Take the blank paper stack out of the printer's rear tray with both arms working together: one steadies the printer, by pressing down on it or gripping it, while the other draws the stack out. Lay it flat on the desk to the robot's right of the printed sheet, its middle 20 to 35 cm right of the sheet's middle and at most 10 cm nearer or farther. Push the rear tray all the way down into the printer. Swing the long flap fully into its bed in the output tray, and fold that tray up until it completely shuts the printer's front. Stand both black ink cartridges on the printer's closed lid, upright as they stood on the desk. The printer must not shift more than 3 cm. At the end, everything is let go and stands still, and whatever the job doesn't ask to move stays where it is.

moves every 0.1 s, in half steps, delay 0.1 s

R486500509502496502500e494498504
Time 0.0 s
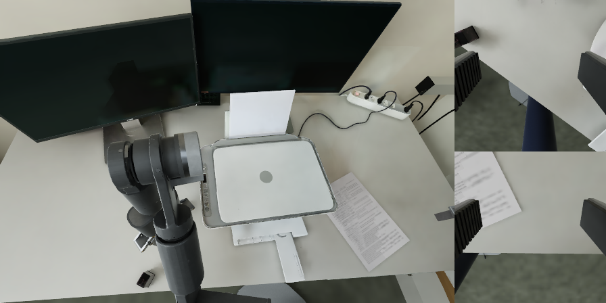C561 R679655284499600499600501506074e706622231 L473643272500600491573506568074e496618232

R444498539508488506500e479492517
R387496571513476513500e456482534
R334488590519464517500e436472547
R289476598523458519500e421462554
R257462593527454521500e411450558
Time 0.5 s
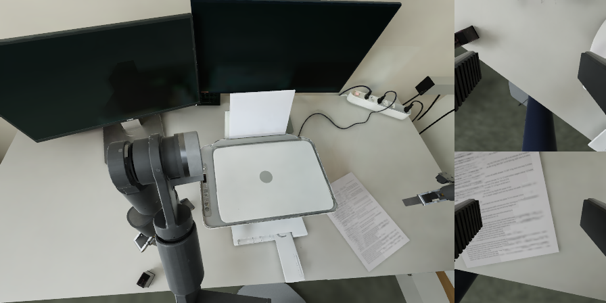C561 R651654299488599509596509528074e696618238 L473642272500600491573506568074e496618232

R242450578531452519500e405442556
R243444558533452516500e406434552
R258442539532454511500e410428544
R289444522530462507500e418428536
R325450510528470505500e431438527
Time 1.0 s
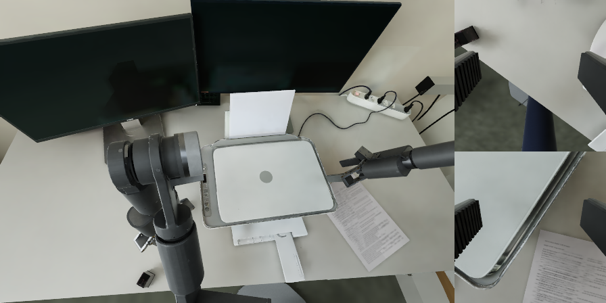C561 R585642317465590526572508569074e673604250 L473642272500600491573506568074e496618232

R374462504522476503500e449450518
R430478503512486501500e471468511
R478490503e490486506
R498496504
hold
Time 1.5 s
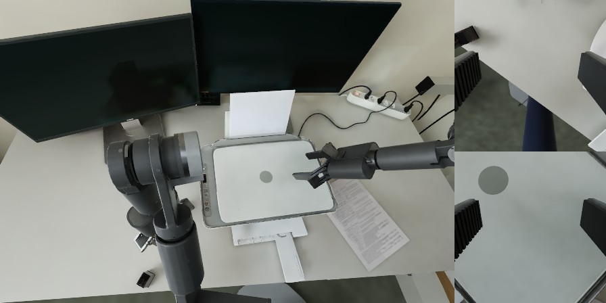C561 R561636317458585532560500580074e663595253 L473642272500600491573506568074e496618232

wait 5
R502538502e506518492
R504608504e517548479
R508626498e521554475
R508570492e513530487
R504518494
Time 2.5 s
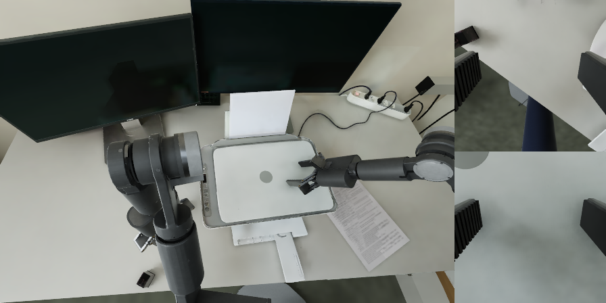C561 R562653318458585532561500579074e665602250 L473642272500600491573506568074e496618232

hold
hold
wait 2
L501498516506506498500e498498502
L505492562518520491500e492490510
L515480615535534484500e485480517
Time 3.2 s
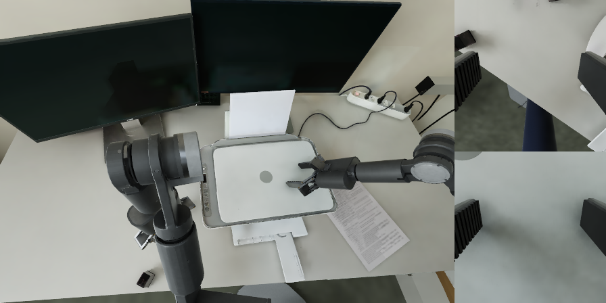C561 R562654317458585532561500579074e665602250 L473642276501600496577502564074e496617232

L525456651551542480500e479474523
L538428666561546477500e475470525
L547402662563544479500e475468525
L544388640559536481500e477468523
L535396604549526484500e481474519
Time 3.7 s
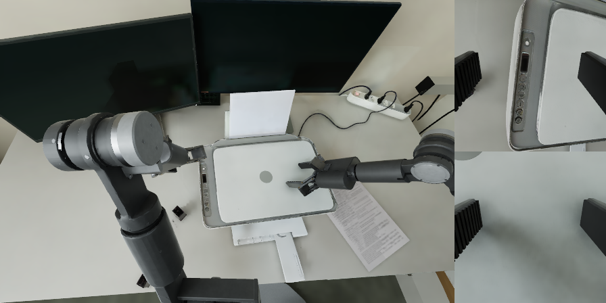C561 R562654317458585532561500579074e665602250 L484625317528587540591463517074e491611238

L517430559530514491500e487484511
L503474520510504498500e496494504
L498496504
hold
hold
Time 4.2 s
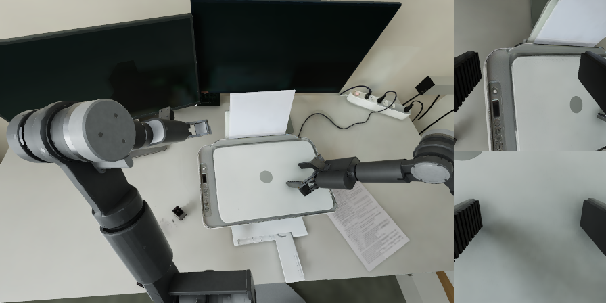C561 R562654317458585532561500579074e665602250 L488613328537577553590456501074e488607240

hold
L502502502500502500500e498500500
L504506506502508500500e496498500
L505512514504514498500e494498502
L507518520504518498500e492496502
L509524526506522498500e490494504
L511526531510526496500e488494503
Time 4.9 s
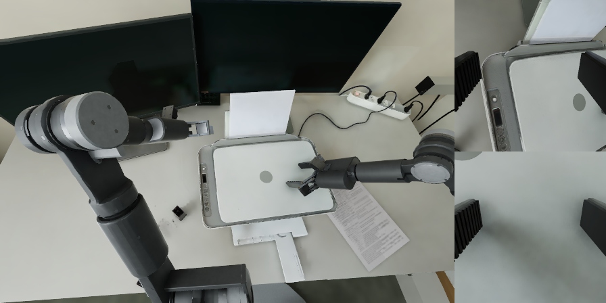C561 R562654317458585532561500579074e665602250 L489616332544575550589456488074e487607240

L515528531512528493500e486492503
L517528533514528491500e484492503
L518526535519528489500e482490505
L520524535521526487500e482490505
L522518535523522485500e482488505
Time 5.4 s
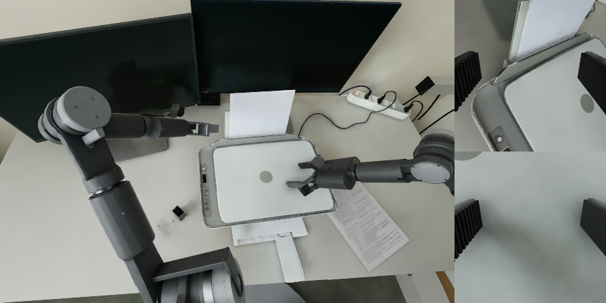C561 R562654317458585532561500579074e665602250 L495623341562563547578455456074e483604241

L522512535527520483500e482488505
L520506535527518481500e482486505
L519500533527512481500e482486505
L515494531527508483500e486490503
L515494529525506483500e486490503
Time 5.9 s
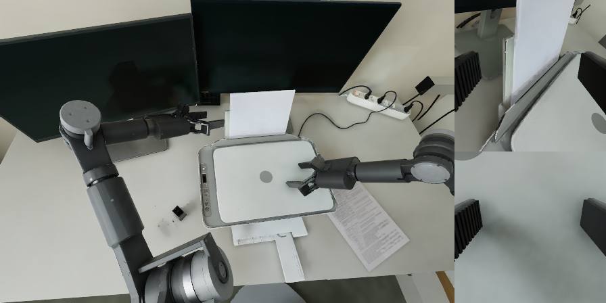C561 R562654317458585532561500579074e665602250 L501624351579538548562460432074e478602242

L511492527523502485500e486490503
L507492522519500487500e490492502
L507490518515500489500e492492502
L503492514510498492500e494496502
L502496508506498496500e498500500
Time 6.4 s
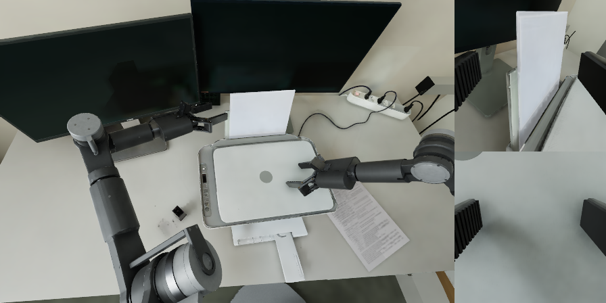C561 R562654317458585532561500579074e665602250 L504622357583519553556467424074e475599243

Le498500500
hold
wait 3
L515502513e498492504
L548510536e495476512
L570518547e495466518
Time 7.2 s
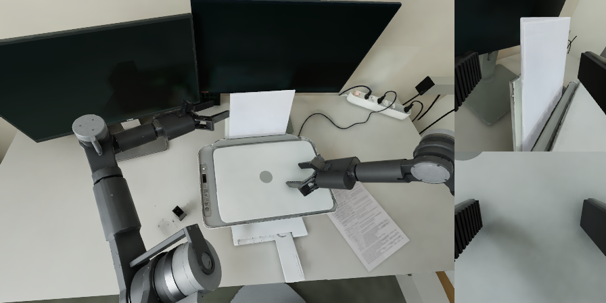C561 R562654317458585532561500579074e665602250 L506622361582517554556468424074e475598244

L559518533e497470514
L524510509e504488506
Le510502500
Le510506498
Le510506498
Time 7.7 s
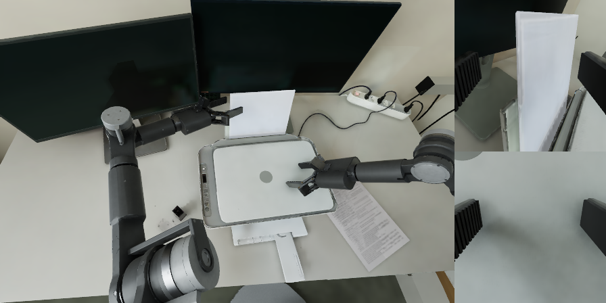C561 R562654317458585532561500579074e665602250 L516625366583517554556468424074e473593246

Le510504498
Le510506498
R500500500500500500492 L500500500500498500492e508508496
R500500500500500500492 L500500500500498500492e508508498
R500500500500500500483 L504500500500500500483
R500500500500500500483 L500502500500500500483
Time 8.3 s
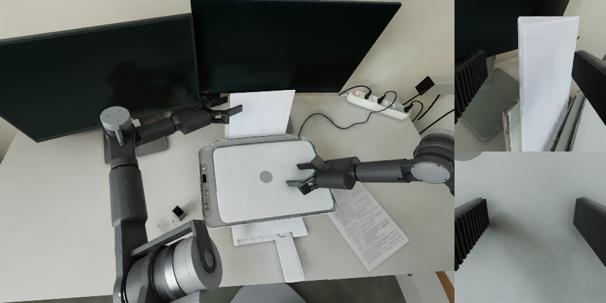C561 R562654317458585532561500579064e666602250 L515624366582517554556468424064e474594246

R500500502500500500483 L500500500500500500483
R504502500500500500483 L498500502500500500483
R502500498500500500483 L500500500500500500483
R502502496500500500483 L498500500500500500483e504506498
R502502496500500500483 L500498502502500500483
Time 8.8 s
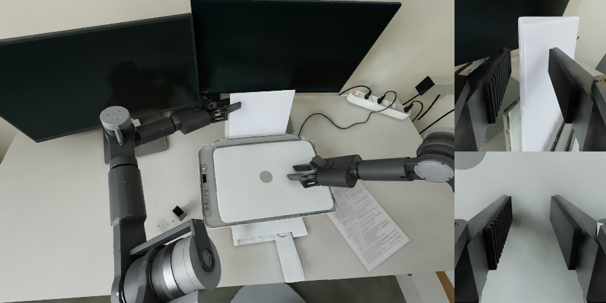C561 R562652318457584533561500579029e666602250 L515624366582517554556468424028e474594246

R502502498500500500484 L502504498500500502484
R502504498500500500487 L498500500500500500487
R502504498500500498491 L500500500500500500489
R500502500500500498494 L498500500500500500494
L500500500500500500494
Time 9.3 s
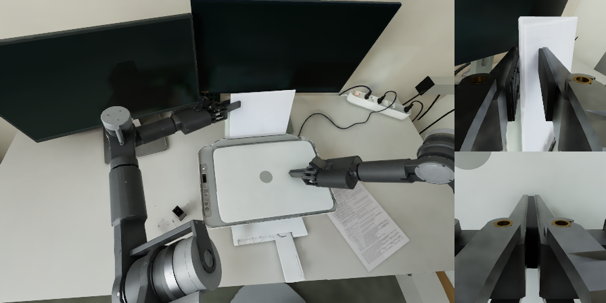C561 R562652318457584533561500579000e666603250 L516624366583516554556468424014e474594246

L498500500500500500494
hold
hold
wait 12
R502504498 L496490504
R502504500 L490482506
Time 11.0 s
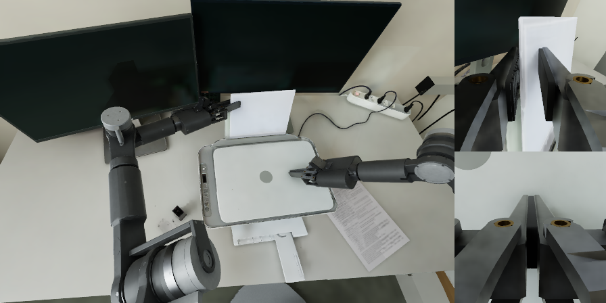C561 R562652318457584533561500579000e666602250 L516624366583516554556468423014e473594246

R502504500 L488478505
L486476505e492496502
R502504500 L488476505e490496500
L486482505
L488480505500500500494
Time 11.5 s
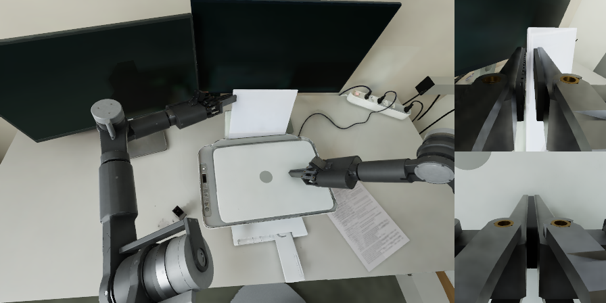C561 R562652318457584533561500579000e666602250 L512619367583516554556468423005e470591247

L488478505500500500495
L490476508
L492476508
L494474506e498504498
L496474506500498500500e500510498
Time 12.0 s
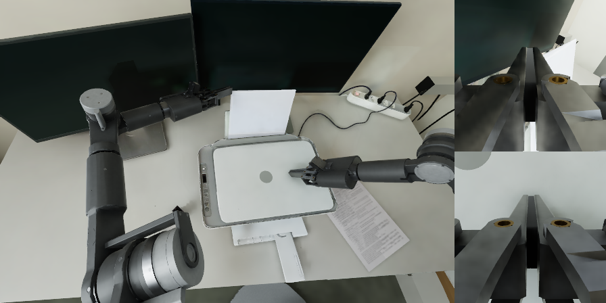C561 R562652318457584533561500579000e666602250 L510613369583516554556468424000e467586248

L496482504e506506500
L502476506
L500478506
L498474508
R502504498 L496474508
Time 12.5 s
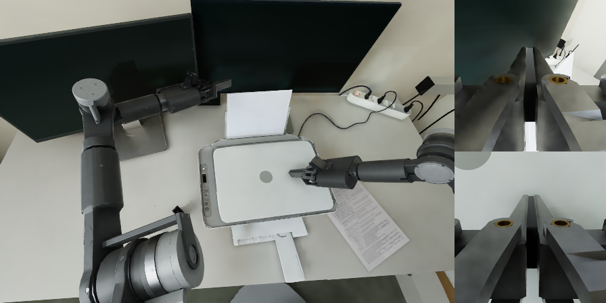C561 R562652318457584533561500579000e666602250 L509607371582517555557469424000e466585248

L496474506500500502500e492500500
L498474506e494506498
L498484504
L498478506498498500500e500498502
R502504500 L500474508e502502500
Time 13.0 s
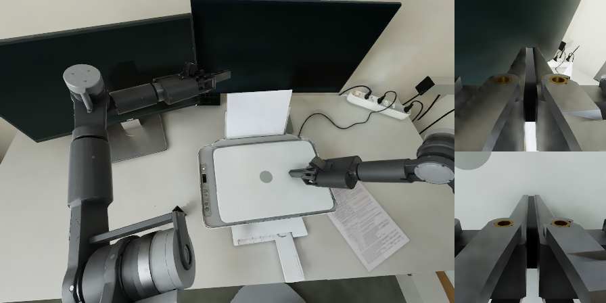C561 R562652318457584533561500579000e666602250 L507600373581517555558469425000e463581249

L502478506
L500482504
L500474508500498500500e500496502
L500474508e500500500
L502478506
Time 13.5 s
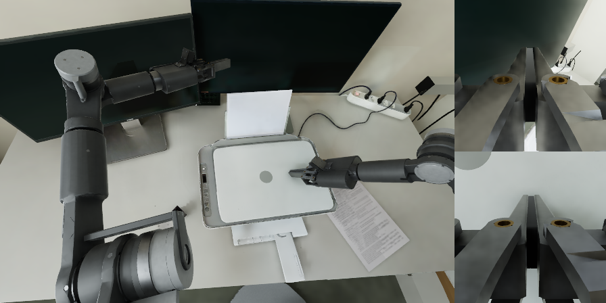C561 R562652318457584533561500579000e666602250 L507594375581518557559469426000e463579249

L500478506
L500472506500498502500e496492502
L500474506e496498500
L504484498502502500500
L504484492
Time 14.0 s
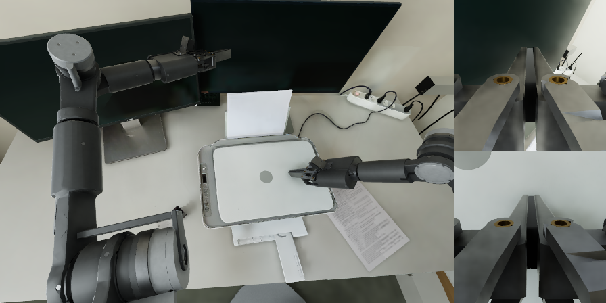C561 R562652318457584533561500579000e666602250 L507588377580518557560469426000e462576250

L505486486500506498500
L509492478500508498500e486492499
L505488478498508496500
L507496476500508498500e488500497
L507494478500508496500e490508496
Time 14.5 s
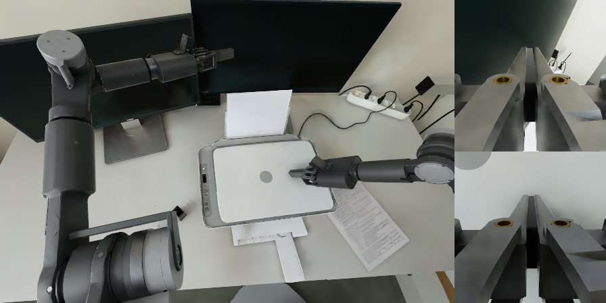C561 R562652318457584533561500579000e666602250 L509585372584516552555468423000e460576250

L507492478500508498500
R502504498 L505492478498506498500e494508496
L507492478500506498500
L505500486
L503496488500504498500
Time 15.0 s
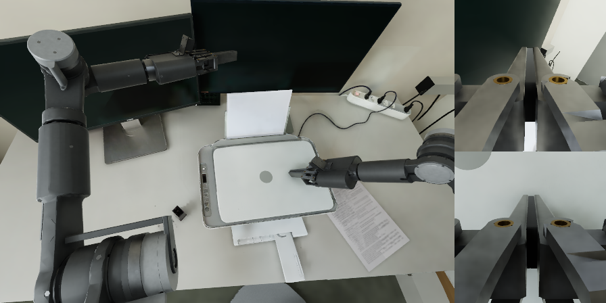C561 R562652318457584533561500579000e666602250 L510582367587514547549467419000e458578249

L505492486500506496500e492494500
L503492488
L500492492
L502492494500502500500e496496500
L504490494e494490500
